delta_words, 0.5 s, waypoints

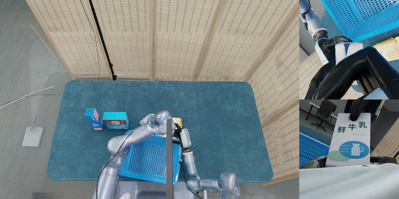R 93 1072 361, -96 -4 28, 26 -50 83, 62, tips -9 90 124, -21 141 141, -24 80 86, -35 82 68, -53 81 63. L 39 1020 358, 62 76 -18, -52 57 64, 38, tips 2 92 120, 19 126 141, 23 76 89, 35 81 71, 51 82 61. Camera 1273, -1 88 47, 100 1 0

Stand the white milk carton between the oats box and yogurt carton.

R up 2 tipaway 0 open 39t497484511i502514498l500500500 L down 1 near 1 tipaway 0 close 38t500500500
